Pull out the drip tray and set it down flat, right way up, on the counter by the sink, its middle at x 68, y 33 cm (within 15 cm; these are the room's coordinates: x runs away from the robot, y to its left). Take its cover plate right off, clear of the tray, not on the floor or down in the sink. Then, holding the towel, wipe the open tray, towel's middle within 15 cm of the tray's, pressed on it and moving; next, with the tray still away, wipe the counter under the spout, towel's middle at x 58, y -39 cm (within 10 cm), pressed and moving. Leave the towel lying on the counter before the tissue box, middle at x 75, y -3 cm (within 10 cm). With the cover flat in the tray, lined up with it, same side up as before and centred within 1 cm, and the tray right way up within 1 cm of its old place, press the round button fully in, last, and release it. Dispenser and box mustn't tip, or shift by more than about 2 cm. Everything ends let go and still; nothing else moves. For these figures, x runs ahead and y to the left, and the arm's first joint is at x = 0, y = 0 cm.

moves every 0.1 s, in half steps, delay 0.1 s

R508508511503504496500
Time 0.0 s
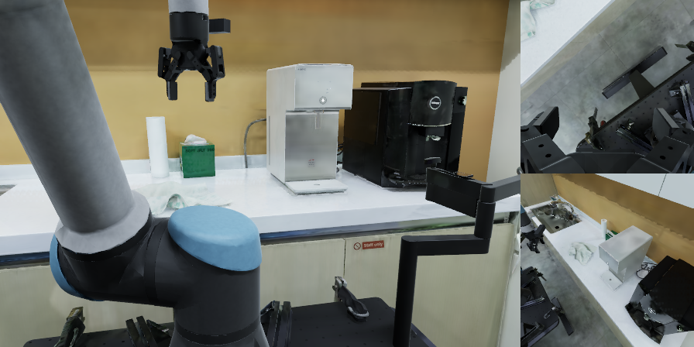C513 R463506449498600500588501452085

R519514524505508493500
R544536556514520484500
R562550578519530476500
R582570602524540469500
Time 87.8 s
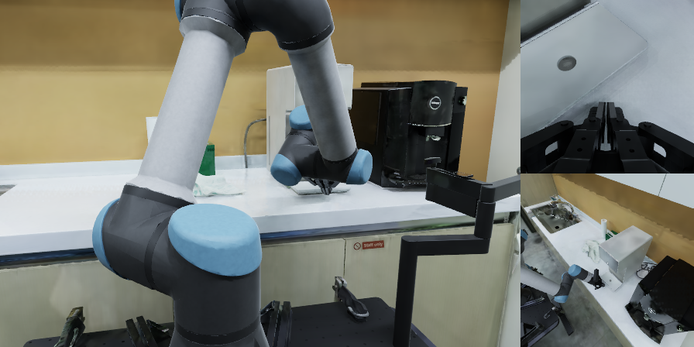C513 R548572527533576556586500449010

R471472497508560494523
R462470502511570492509
R462472502511572492500
R461476507511570492500
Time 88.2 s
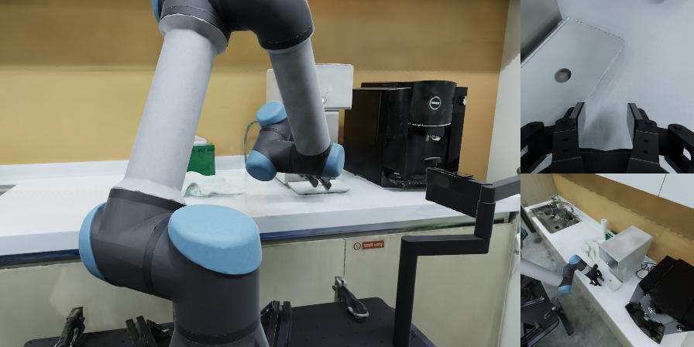C513 R543567526555572543561500421039

R463476511510568493500
R470484532509550495500
R477490551507536496500
R489500556504516498500
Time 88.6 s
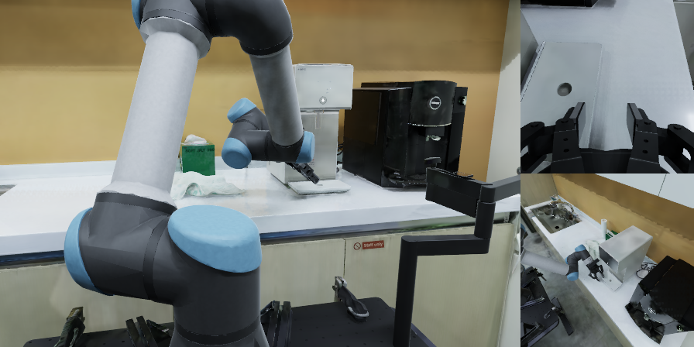C513 R538563529571567522527503404039

R493504547502508499500
R496506527
R496504514
R497504504
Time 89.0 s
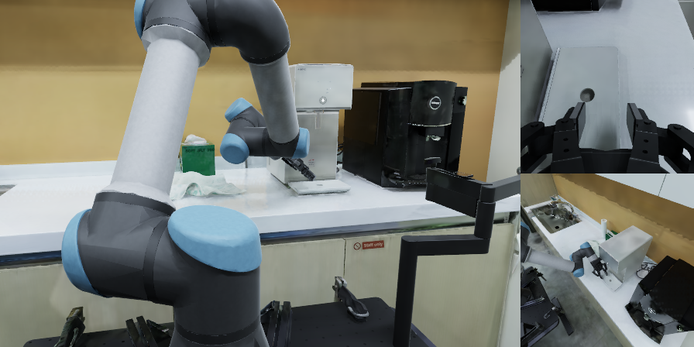C513 R537563536572567519522504403039

R497504504
R497502504
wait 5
R513506502
R525510505
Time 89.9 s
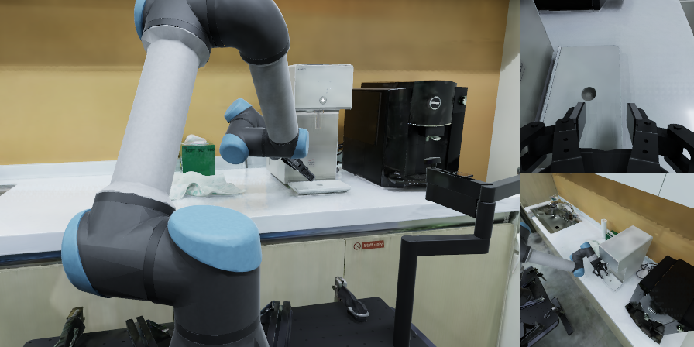C513 R537564536572567519522504403039

R546520509
R559524514
R558524512
R548518509
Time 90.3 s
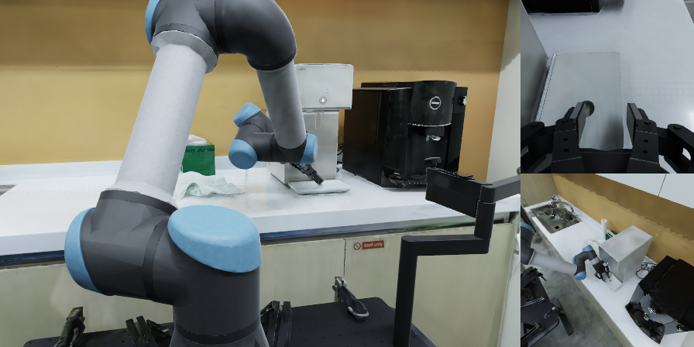C513 R546567538572567519522504403039

R524514503
R510512502
R500512500
R499514498
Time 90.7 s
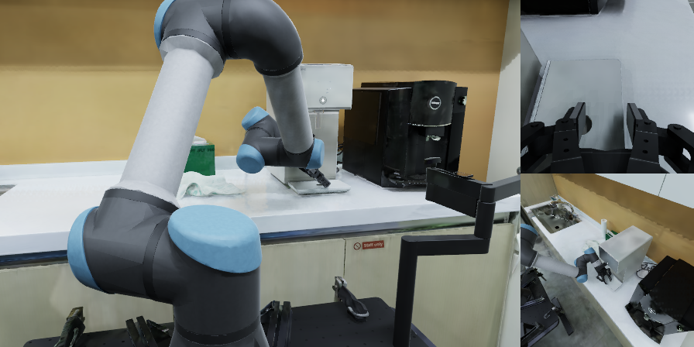C513 R548569539572567519522504403039

R499510498
R499506498
R501502497498500501461
R501502497498500501461
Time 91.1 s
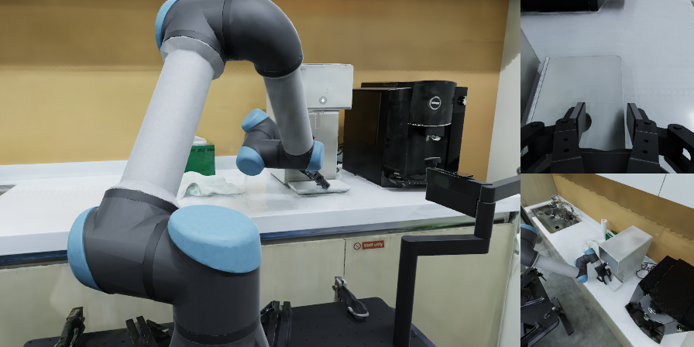C513 R548571539572567519522504403038

R500500500498500501464
R499500498500500500469
R499500498500500500469
R500500500500500500469
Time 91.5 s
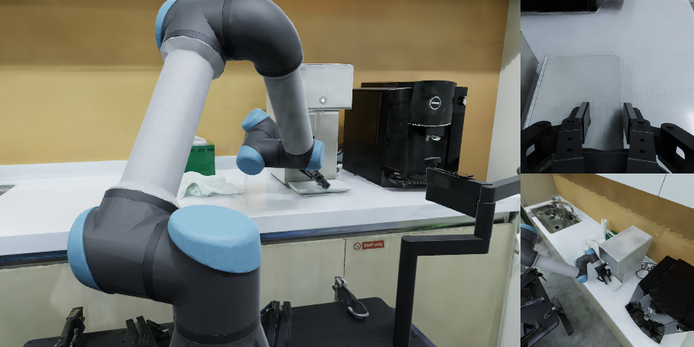C513 R548570538572567519522504402031

R500500500
hold
hold
hold
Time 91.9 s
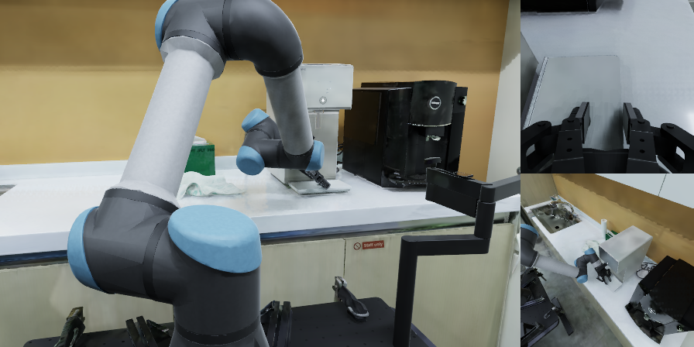C513 R548570538572567519522504402031

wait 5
R497500495
R495500491
R491500491
R486500496
R488500502
R492500506
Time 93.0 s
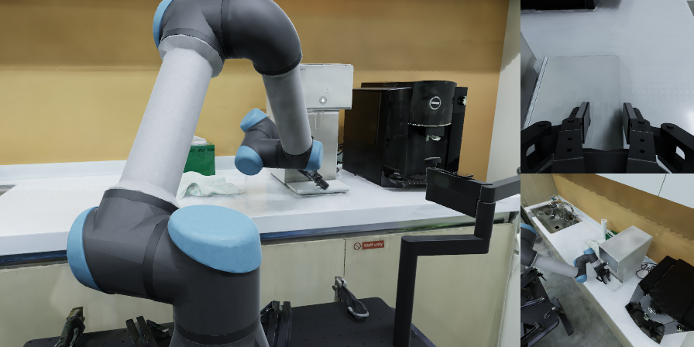C513 R547570537572567518522504402031

R495500507
R496502509
R497502506
R498502505
